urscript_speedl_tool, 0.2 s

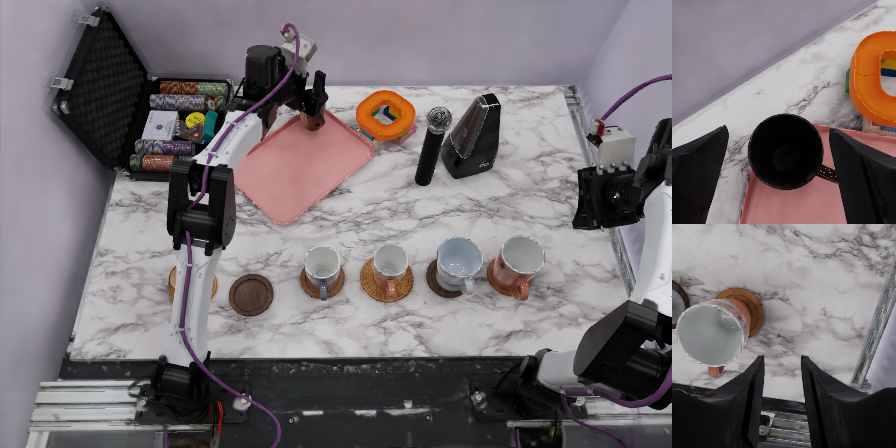R 438 749 436, -11 87 48, 98 1 19, 30. L -61 825 826, 54 33 77, 81 2 -58, 83. Camera 947, 0 87 49, 100 0 0

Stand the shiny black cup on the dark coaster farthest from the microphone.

speedl(in_tool([0.000, 0.000, 0.000, 0.00, 0.00, 0.00]), a=5) # right
rq_move(163) # right
speedl(in_tool([0.008, -0.005, 0.024, -0.01, 0.01, -0.04]), a=5) # left
rq_move(0) # left
